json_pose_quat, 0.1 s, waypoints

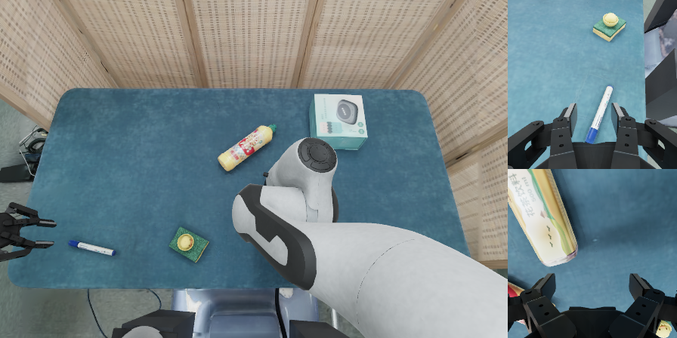R 421 -49 114, 2 20 -98, -99 16 2, 85. L 280 496 147, 7 -64 -76, -96 -24 11, 40. Camera 222 -16 853, 36 1 -93, 7 -100 1
{"right": {"position": [0.421, -0.049, 0.114], "rotation": [0.072, -0.643, 0.759, 0.071], "gripper": 0.085}, "left": {"position": [0.280, 0.496, 0.147], "rotation": [0.250, 0.752, -0.563, 0.236], "gripper": 0.040}}

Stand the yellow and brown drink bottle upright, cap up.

{"right": {"position": [0.460, -0.128, 0.110], "rotation": [0.087, -0.682, 0.719, 0.100]}, "left": {"rotation": [0.248, 0.753, -0.563, 0.232]}}
